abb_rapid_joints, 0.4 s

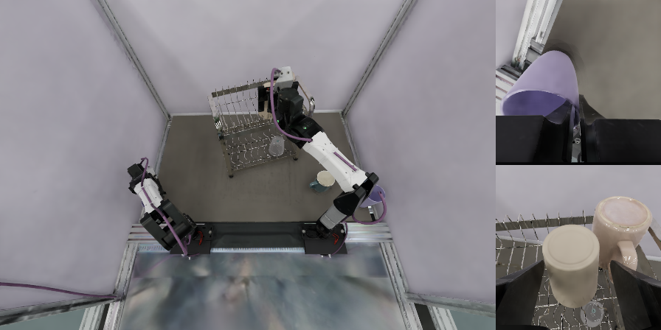R joints 41 93 105 -16 31 1, 427 -66 444, 98 16 -9, 16 -99 0, 85. L joints 44 66 43 -46 -3 14, 145 467 85, 20 28 -94, 51 -85 -15, 6. Camera -167 12 965, 49 3 -87, 0 -100 -3
T_ROB_R: MoveAbsJ [40.5,92.8,104.9,-16.4,31.1,1.3], vmax, fine, tool0;
T_ROB_R: g_MoveTo 85.3;
T_ROB_L: MoveAbsJ [43.6,66.3,42.6,-45.8,-3.3,14.1], vmax, fine, tool0;
T_ROB_L: g_MoveTo 6.2;

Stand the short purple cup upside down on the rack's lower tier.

T_ROB_R: MoveAbsJ [45.3,85.5,101.9,-20.2,33.1,12.4], vmax, fine, tool0;
T_ROB_R: g_MoveTo 86.4;
T_ROB_L: MoveAbsJ [38.0,61.1,47.6,-51.8,2.8,1.9], vmax, fine, tool0;
T_ROB_L: g_MoveTo 0.0;
